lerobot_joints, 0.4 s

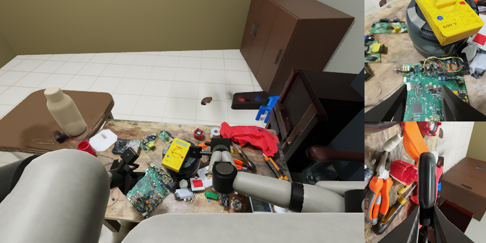R joints -14 30 -67 -106 -54 70 -18, 494 -82 162, 77 -14 -62, 63 2 78, 16. L joints 10 82 -32 -119 33 -6 -7, 396 221 146, 58 -53 -62, -71 -70 -7, 39. Torso joints 520. Base. Camera 66 59 746, 69 1 -72, 0 -100 -1
{"right_j1.pos": -14.3, "right_j2.pos": 30.0, "right_j3.pos": -67.0, "right_j4.pos": -105.6, "right_j5.pos": -54.2, "right_j6.pos": 70.3, "right_j7.pos": -17.5, "right_grip.pos": 17, "left_j1.pos": 9.5, "left_j2.pos": 82.2, "left_j3.pos": -32.3, "left_j4.pos": -118.6, "left_j5.pos": 32.8, "left_j6.pos": -6.0, "left_j7.pos": -7.2, "left_grip.pos": 44, "t1.pos": 520.0, "forward.pos": 0.0, "left.pos": 0.0, "turn_left.pos": 0.0}

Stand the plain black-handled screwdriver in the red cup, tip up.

{"right_j1.pos": -41.4, "right_j2.pos": 27.6, "right_j3.pos": -97.4, "right_j4.pos": -91.3, "right_j5.pos": -64.7, "right_j6.pos": 65.0, "right_j7.pos": -39.4, "right_grip.pos": 0, "left_j1.pos": 9.5, "left_j2.pos": 82.2, "left_j3.pos": -32.3, "left_j4.pos": -118.6, "left_j5.pos": 32.8, "left_j6.pos": -6.0, "left_j7.pos": -7.2, "left_grip.pos": 45, "t1.pos": 520.0, "forward.pos": 0.0, "left.pos": 0.0, "turn_left.pos": 0.0}
